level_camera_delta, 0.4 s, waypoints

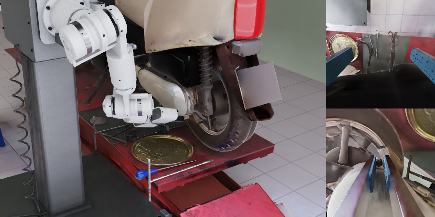R 67 851 1800, 72 34 61, -69 50 53, 11. L -305 611 2080, -2 100 -4, -58 2 81, 94. Camera 1036, 0 41 91, 100 0 0

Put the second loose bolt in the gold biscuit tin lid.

R500499500505502504513 L500500500500500500500
